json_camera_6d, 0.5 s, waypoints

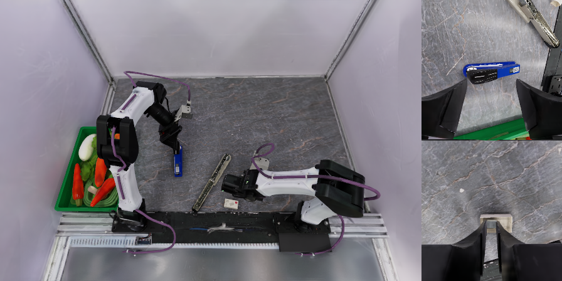R 160 190 951, 23 -6 97, 94 28 -20, 14. L -139 -6 968, 60 59 53, 6 63 -77, 80. Camera 954, -2 -48 -87
{"right": {"position": [0.160, 0.190, 0.951], "rotation": [0.256, -0.959, -0.120, 0.940, 0.276, -0.201], "gripper": 0.014}, "left": {"position": [-0.139, -0.006, 0.968], "rotation": [0.795, -0.501, -0.343, 0.063, 0.630, -0.774], "gripper": 0.080}}

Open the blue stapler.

{"right": {"position": [0.160, 0.188, 0.947], "rotation": [0.271, -0.955, -0.123, 0.941, 0.289, -0.177], "gripper": 0.029}, "left": {"position": [-0.140, -0.006, 0.967], "rotation": [0.797, -0.498, -0.341, 0.063, 0.631, -0.773], "gripper": 0.081}}
